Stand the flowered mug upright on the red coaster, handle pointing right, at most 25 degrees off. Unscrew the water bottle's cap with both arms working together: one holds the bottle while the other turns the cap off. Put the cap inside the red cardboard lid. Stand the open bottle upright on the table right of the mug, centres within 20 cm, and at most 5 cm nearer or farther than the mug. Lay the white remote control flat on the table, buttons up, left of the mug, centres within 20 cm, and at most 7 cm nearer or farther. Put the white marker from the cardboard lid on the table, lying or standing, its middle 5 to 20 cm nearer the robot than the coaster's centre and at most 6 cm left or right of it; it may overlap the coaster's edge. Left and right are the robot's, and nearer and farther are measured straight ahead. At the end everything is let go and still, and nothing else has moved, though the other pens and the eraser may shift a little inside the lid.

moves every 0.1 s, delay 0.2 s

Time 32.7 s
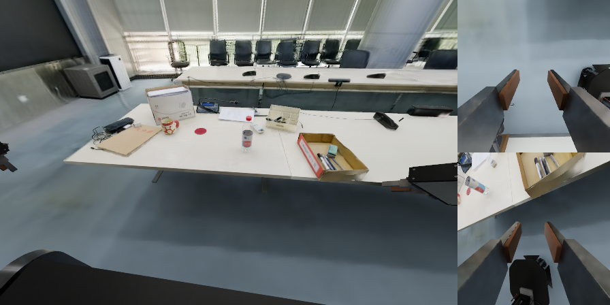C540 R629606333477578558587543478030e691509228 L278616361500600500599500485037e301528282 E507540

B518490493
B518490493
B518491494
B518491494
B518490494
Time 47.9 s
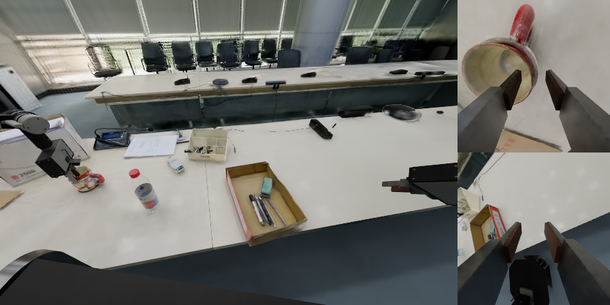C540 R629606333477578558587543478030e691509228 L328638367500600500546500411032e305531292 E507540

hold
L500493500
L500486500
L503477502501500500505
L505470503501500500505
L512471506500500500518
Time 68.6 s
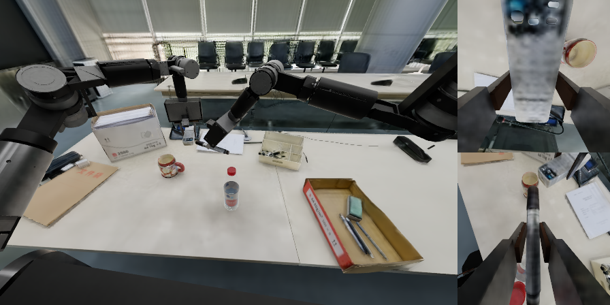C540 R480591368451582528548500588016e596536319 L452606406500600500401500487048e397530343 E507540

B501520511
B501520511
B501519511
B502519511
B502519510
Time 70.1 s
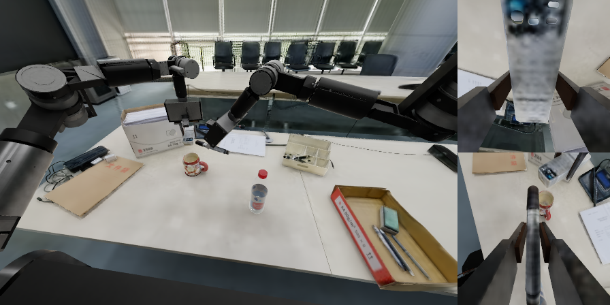C540 R480591368451582528548500588016e596536319 L452606406500600500401500487048e397530343 E507540

B500520511
B500520511
B500520510
B500520510
B500519510
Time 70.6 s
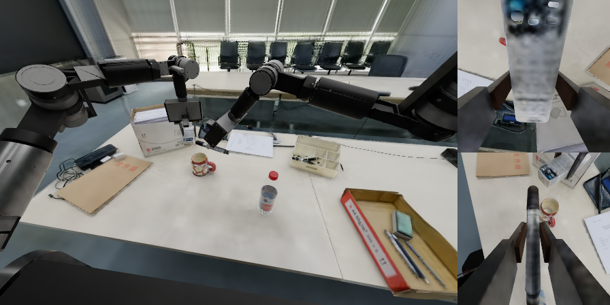C540 R480591368451582528548500588016e596536319 L452606406500600500401500487048e397530343 E507540

B499519510
B499519511
B499520511
B498520511
B498520511
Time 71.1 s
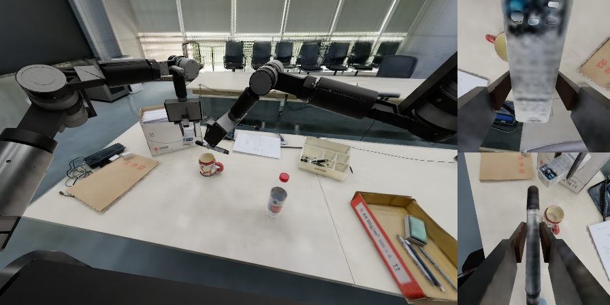C540 R480591368451582528548500588016e596536319 L452606406500600500401500487048e397530343 E507540

B498520510
B498515508
B499510505
B499505503
hold
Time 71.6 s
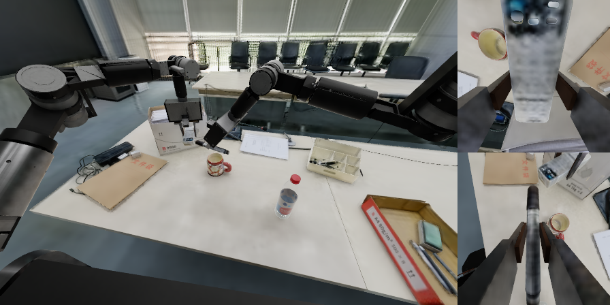C540 R480591368451582528548500588016e597536318 L452606406500600500401500487048e398530344 E507540

hold
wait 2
L499527504500505500490e497513505
L496589508500519501490e493545515
L494631501499529501490e490568518
L495606491498523500490e491555512
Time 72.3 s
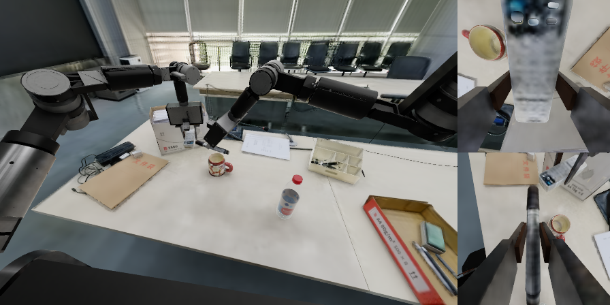C540 R480591368451582528548500588016e596536319 L452624409500600502400500502048e396536345 E507540

L497544492499509500490e495523504
L499507498
hold
hold
hold
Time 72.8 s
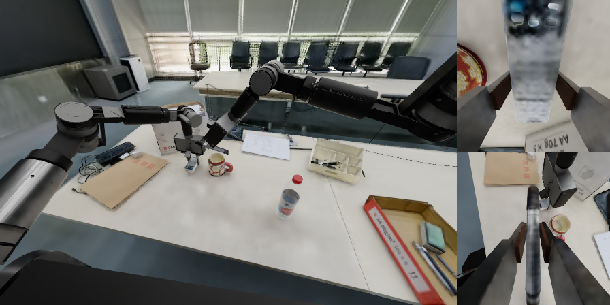C540 R480592369450582528548500588016e595542320 L451650407500600500402500522048e393553350 E507540

R499517505e500511503
R497561514500502501490e497535509
R496606515e495559512
R495625504e491571509
R494615491499499499490e490567504
R495575487e493544500
R498529492e497517499
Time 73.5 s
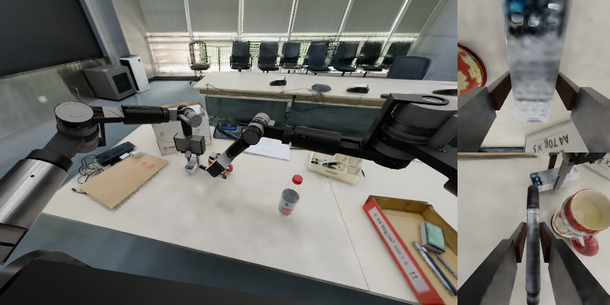C540 R477645372450582529549499587016e594562323 L451650407500600500402500522048e393553350 E507540

R500505498
hold
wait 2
R500505500 L500505500
R500510500 L500510500
R500511500 L499511500
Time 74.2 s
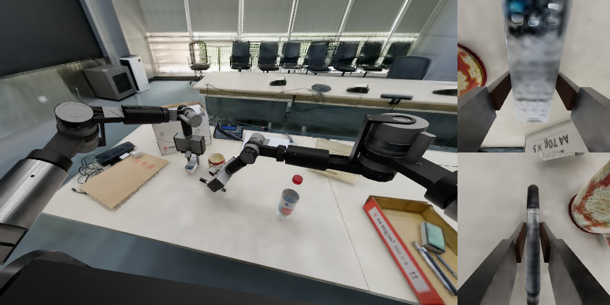C540 R477650371450582528549500587016e592570323 L451651407500600500402500522048e393554350 E507540

R500511500 L499511500
R500509500e501514499 L500509499
R500507500e502514499 L500507499
R500504500500499501517 L500504500500500500515
R500501500500499500517 L500501500500500500515
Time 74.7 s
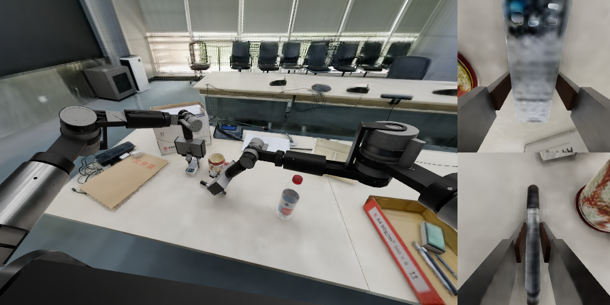C540 R477656371450582528549500587021e592575322 L451656407500600500402500522051e394556350 E507540

R500500500500500500506 L500500500500500500507
hold
hold
hold
hold
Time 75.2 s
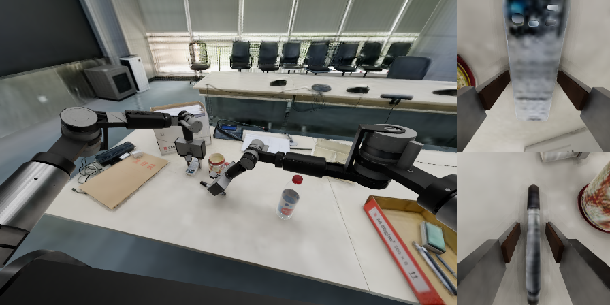C540 R477656371450582528548500587033e593575322 L451657407500600500402500522062e394556350 E507540

R500491500500500500510 L500491500
R500483500500500500510 L500483500
R511476496499500498511 L500475501500500500505
R521471492498500496508 L500470501500500500505
R531469490497500494500 L500470501
R540470487496500493500 L500471500
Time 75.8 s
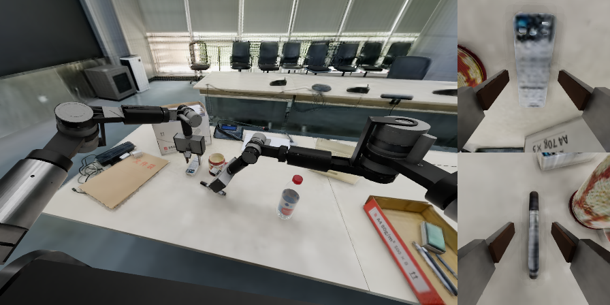C540 R483644367454585525548500588050e598566323 L450645407500600500402500522067e393550349 E507540

R541471486496500493500 L502471499501501499505
R541471486496500492500 L503471498501502499505
R541471486497500492500 L504471494503503498500
R541471486497500493500e526477496 L507471491505504496500
R541471486496500493500e525478495 L510470486507507494500
